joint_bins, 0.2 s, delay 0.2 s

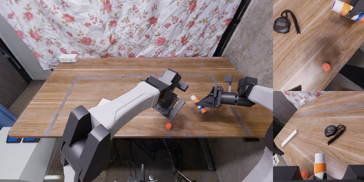R joints -24 113 81 -39 -65 -30, 408 -278 120, 51 76 -40, 52 -64 -56, 23. L joints -42 118 105 -46 3 3, 350 -83 127, 34 -39 -86, -73 -69 3, 74. Camera 14 40 643, 69 0 -73, -1 -100 -1

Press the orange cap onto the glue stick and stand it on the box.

118 126 126 130 122 139 0 127 132 128 130 128 129 255
